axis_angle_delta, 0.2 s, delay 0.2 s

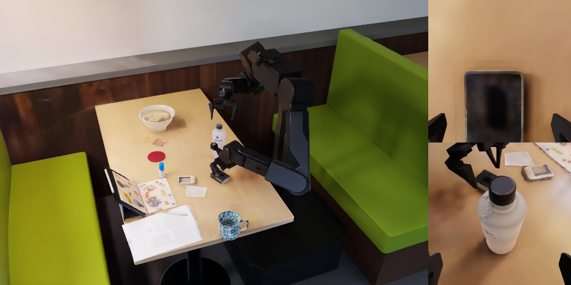R 194 -140 181, 40 70 -59, 87 -50 -1, 99. L 284 92 44, 15 -34 -93, -92 -40 0, 91. Camera 834 1478 1225, -29 -77 -56, -94 35 0

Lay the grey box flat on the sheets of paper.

right position: 0.0 0.0 0.0
left position: 0.5 -0.1 -2.5; rotation: 0.61 0.42 0.67 1.4; gripper: 7.5
